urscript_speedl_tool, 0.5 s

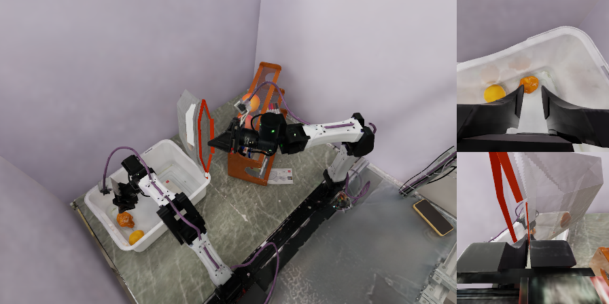R -50 631 496, -96 3 29, 26 51 82, 2. L -434 937 405, -79 50 -36, -41 1 91, 39. Camera 1049, 0 81 58, 100 0 0

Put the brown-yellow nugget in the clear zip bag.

speedl(in_tool([0.000, 0.000, 0.000, 0.00, 0.00, 0.00]), a=5) # right
rq_move(255) # right
speedl(in_tool([-0.034, 0.002, 0.008, 0.00, -0.01, -0.02]), a=5) # left
rq_move(49) # left
